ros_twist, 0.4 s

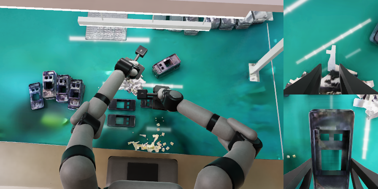R 406 -35 39, 0 20 -98, 100 1 0, 54. L 572 72 26, 37 -19 -91, -49 -87 -1, 26. Camera 76 19 1169, 31 1 -95, 7 -100 1

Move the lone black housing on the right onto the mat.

right_twist: {linear: {x: -0.008, y: 0.009, z: -0.011}, angular: {x: 0.00, y: 0.00, z: 0.00}}
right_gripper: {position: 0.047}
left_twist: {linear: {x: 0.002, y: 0.000, z: -0.004}, angular: {x: 0.00, y: 0.00, z: 0.00}}
left_gripper: {position: 0.027}
